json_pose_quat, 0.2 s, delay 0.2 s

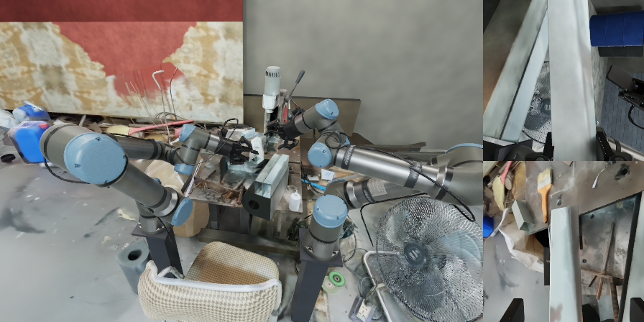R 279 -123 391, 38 63 -68, -4 -73 -69, 88. L 189 -55 357, 28 -87 -41, 13 -39 91, 35. Camera -676 -146 906, 82 14 -55, 17 -99 0
{"right": {"position": [0.279, -0.123, 0.391], "rotation": [0.360, -0.913, 0.088, -0.173], "gripper": 0.088}, "left": {"position": [0.189, -0.055, 0.357], "rotation": [0.537, 0.830, 0.130, 0.082], "gripper": 0.035}}

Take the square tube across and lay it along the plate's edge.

{"right": {"position": [0.258, -0.106, 0.384], "rotation": [0.388, -0.905, 0.092, -0.146]}, "left": {"gripper": 0.000}}
